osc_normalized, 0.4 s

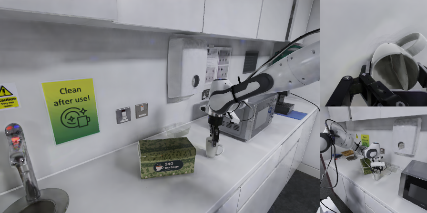R 600 -58 86, 1 -1 -100, -69 72 -2, 71. Camera 148 650 552, 75 -58 -31, -61 -79 0

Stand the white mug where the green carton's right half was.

[-0.003, 0.000, 0.000, 0.000, 0.000, 0.000, 0.29]
